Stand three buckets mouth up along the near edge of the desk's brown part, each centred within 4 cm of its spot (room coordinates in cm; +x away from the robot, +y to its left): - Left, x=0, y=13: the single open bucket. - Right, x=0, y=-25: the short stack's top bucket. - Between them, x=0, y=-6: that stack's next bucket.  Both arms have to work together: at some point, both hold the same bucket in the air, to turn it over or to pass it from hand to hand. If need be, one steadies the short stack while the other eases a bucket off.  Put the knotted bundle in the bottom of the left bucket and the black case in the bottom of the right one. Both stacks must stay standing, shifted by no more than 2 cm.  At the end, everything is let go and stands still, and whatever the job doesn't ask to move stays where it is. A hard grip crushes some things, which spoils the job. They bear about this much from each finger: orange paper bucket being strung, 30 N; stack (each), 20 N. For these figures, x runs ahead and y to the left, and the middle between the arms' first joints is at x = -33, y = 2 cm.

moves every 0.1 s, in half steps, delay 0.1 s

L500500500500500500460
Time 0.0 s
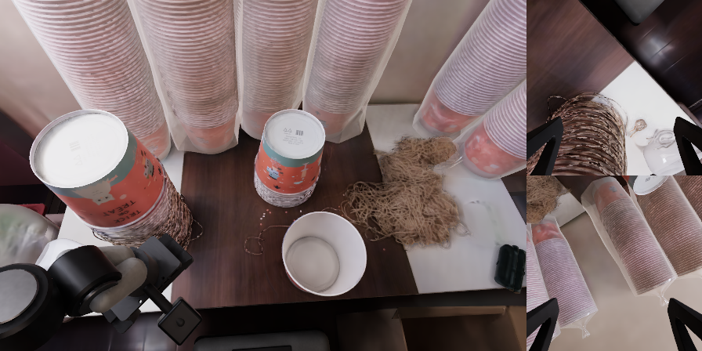C562 R567553270491560580411459521089e609582179 L458633265501600497436498423089e405542204

L500500500500500500460
L500500500500500500460
L500500500500500500476
L500500500500500500492
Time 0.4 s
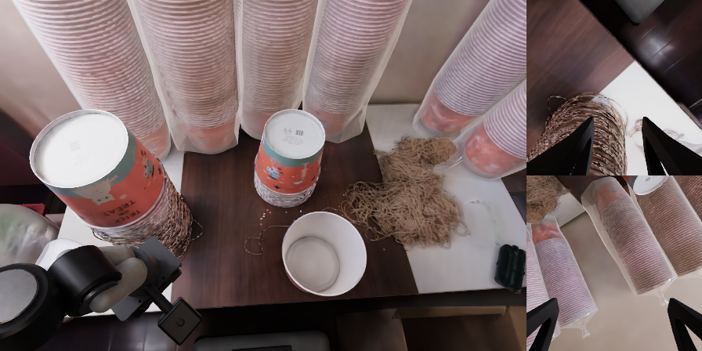C562 R567553270491560580411459521089e609582179 L458633265501600497436498423035e405542204

hold
hold
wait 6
L515490511502508502500e501506510
L549466539510528507500e506522536
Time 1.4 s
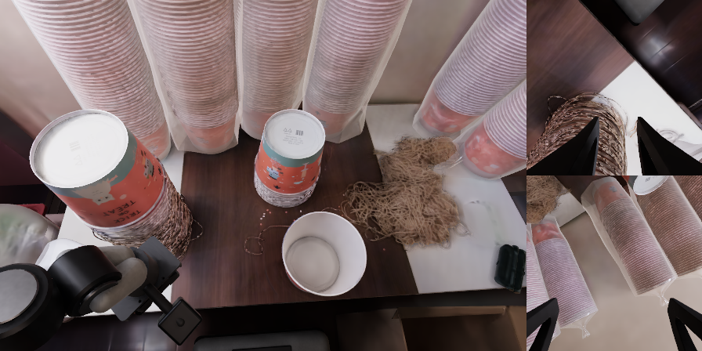C562 R567553270491560580411459521089e609582179 L459632265500600497435498424030e405543205

L592432570521548513500e516538567
L617404584529554518500e526540586
L613396574531550518500e532532584
L581422547523534512500e526518560
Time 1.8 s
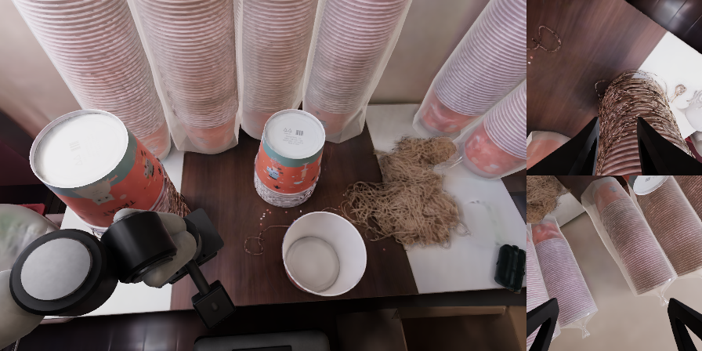C562 R567553270491560580411459521089e609582179 L478616280489598515414498450030e409549217

L537464520512514505500e512506527
L508492507
L498500502
hold
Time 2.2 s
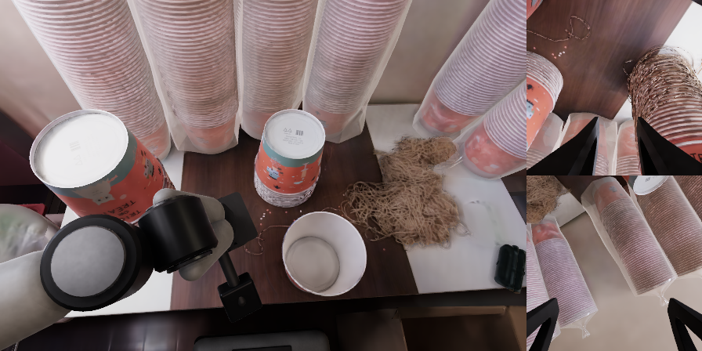C562 R567553270491560580411459521089e609582180 L483612282489597521411499455030e411551222

hold
Re500500500
R502500504e502500502
R501502508500500502500e502500506
R501504514498500506500e503500510
R503502518498500506500e505500512
R505502522498500506500e505500516
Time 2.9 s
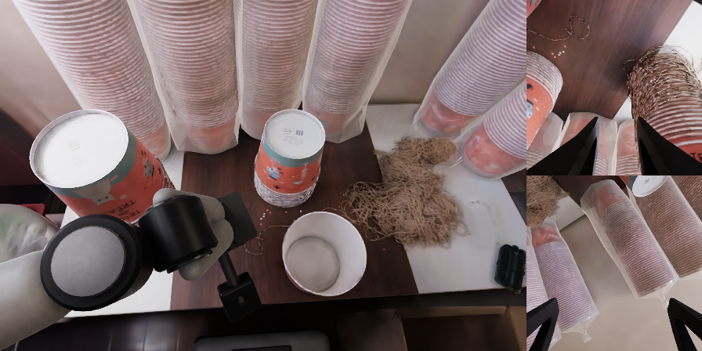C562 R567554272489561579412457522089e609582181 L482612283488597521411499455030e411551222

R502502526499500508500e507498518
R504502530499502510500e507498520
R502506534497500510500e508498525
R500506536495500508500e508496529
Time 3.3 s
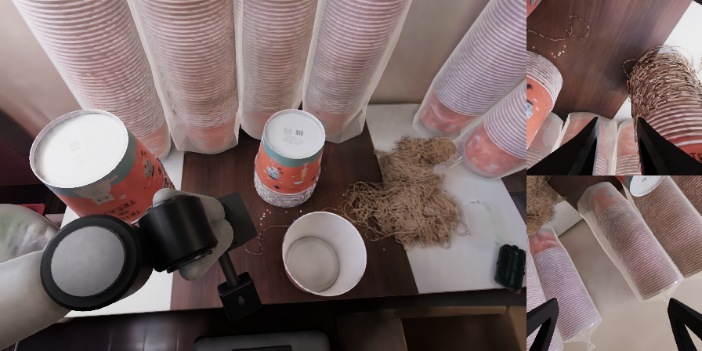C562 R569556278486562577415452523089e610582184 L482612283488597521411499455030e411551222

R499506538495500508500e510494531
R499508542495500510500e508494531
R497512544495500510500e508494531
R493512546495502510500e508494533
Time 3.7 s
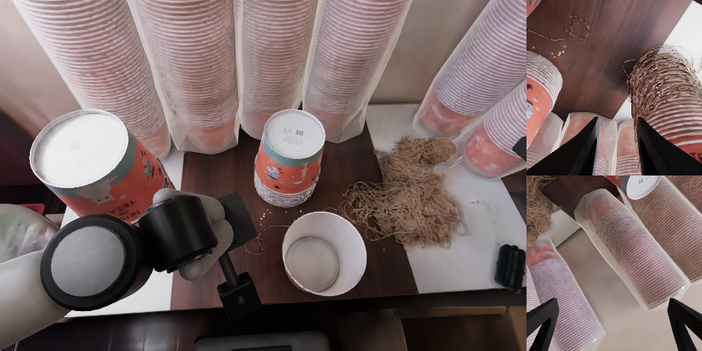C562 R569559286482565574419448526089e612581190 L482612283488597521411499455030e411551222

R491514546495500510500e508492535
R487516545493500508500e508490535
R485520547493500508500e508488537
R481520547494500506500e507486539
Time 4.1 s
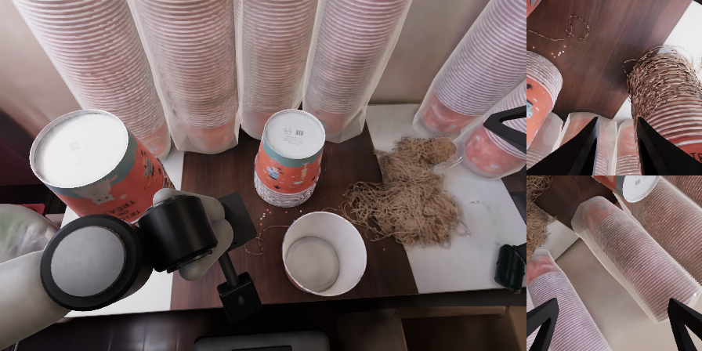C562 R567564297477568570424443531089e614580198 L482612283488597521411499455030e411551222

R479522545492500505500e507484539
R475522542494498504500e505482538
R473524540494498504500e506482536
R471528538492500503500e504480536
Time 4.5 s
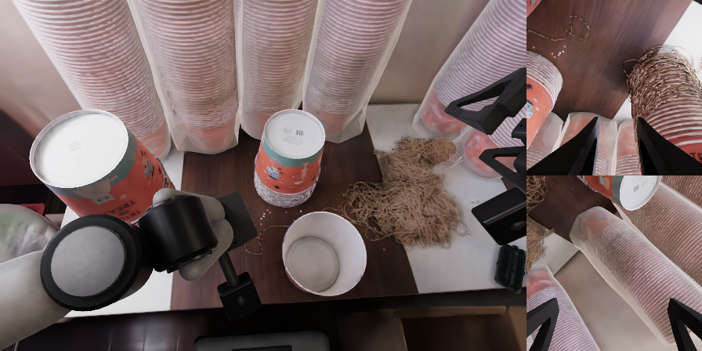C562 R564571305474572565426443534089e615577205 L482612283488597521411499455030e411551222

R470530536492500501500e504478536
R468530532492498499500e502476534
R468532528492498497500e502474532
R468532524494500498500e500474530
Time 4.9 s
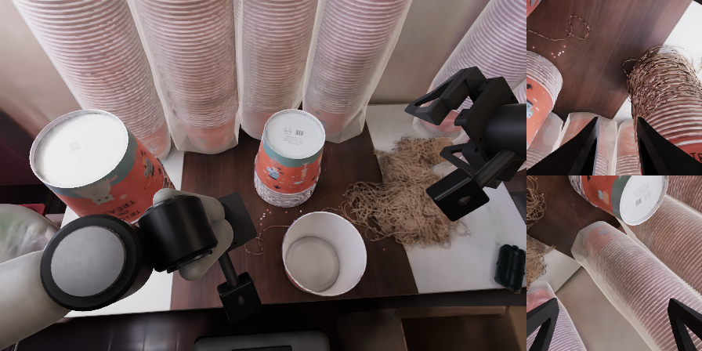C562 R557580311473577558426445539089e615574212 L482612283488597521411499455030e411551222

R469532520494500498500e500474526
R467536514494498496500e500472526
R469536510494498494500e498470524
R472536506494500494500e499468522
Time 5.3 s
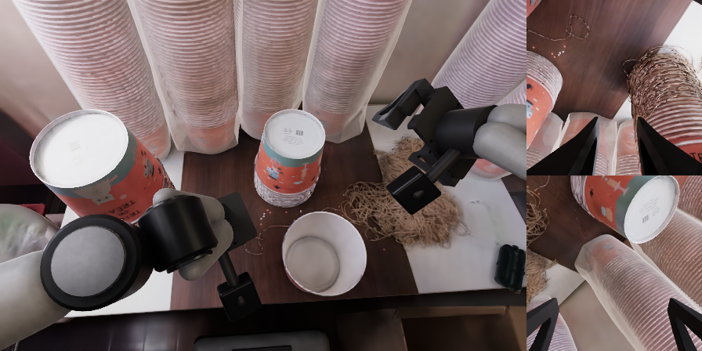C562 R551590315475582552425450543089e615569217 L482612283488597521411499455030e411551222

R474536500494500494500e497468518
R476534494497498492500e497468516
R479536491497498492500e497468514
R481536487497498490500e495468512
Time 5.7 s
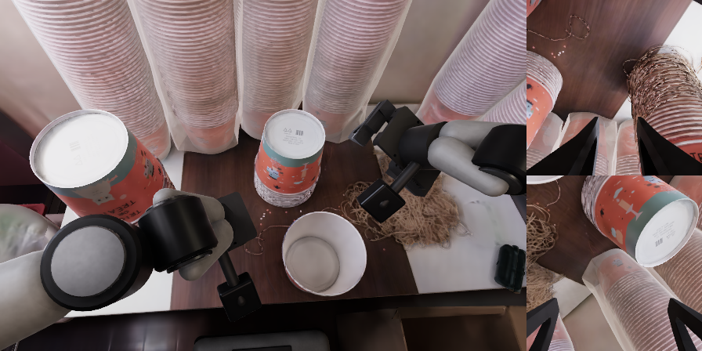C562 R545602313479587546422457545089e614562221 L482612283488597521411499455030e411551222

R485534483499498490500e495468508
R487532481499498490500e496468506
R490534475499500490500e496468504
R494532474499500490500e496468500
